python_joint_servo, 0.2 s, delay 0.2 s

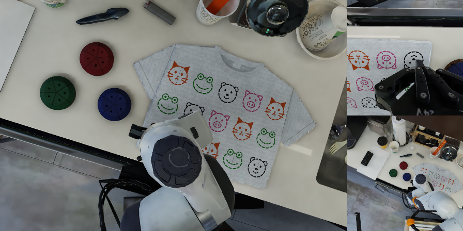R joints 41 14 -11 -147 -1 164 49, 399 220 211, 5 -2 -100, 32 95 0, 2. Camera 439 300 1010, 1 -15 -99, 1 -99 15
arm.servo_j([0.709, 0.251, -0.186, -2.567, -0.020, 2.860, 0.859])
arm.gripper.move(0.002)

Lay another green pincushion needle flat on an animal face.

arm.servo_j([0.719, 0.270, -0.194, -2.605, -0.031, 2.927, 0.868])
arm.gripper.move(0.000)
